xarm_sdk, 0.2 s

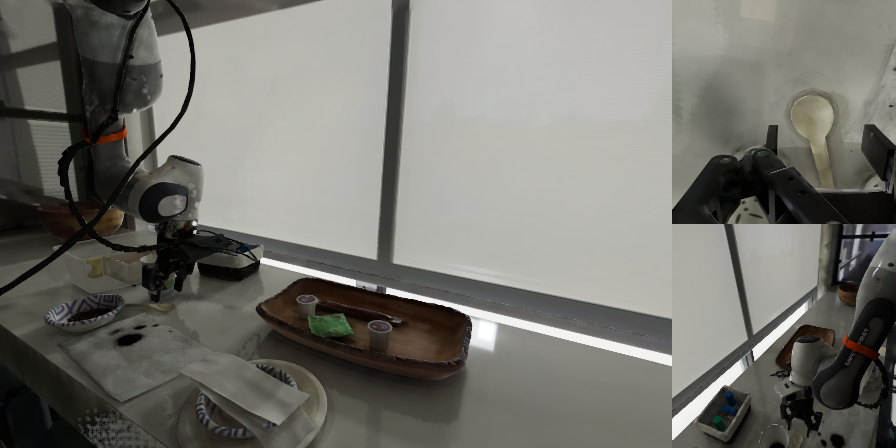R 458 277 48, -4 26 -96, -99 -15 0, 64. Camera 1 -468 407, 85 49 -21, 50 -86 3
arm.set_servo_cartesian([458.0, 277.5, 47.8, 179.8, 15.4, -81.3])
arm.set_gripper_position(618)

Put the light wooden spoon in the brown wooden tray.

arm.set_servo_cartesian([458.9, 281.5, 37.7, 179.8, 15.4, -81.7])
arm.set_gripper_position(580)
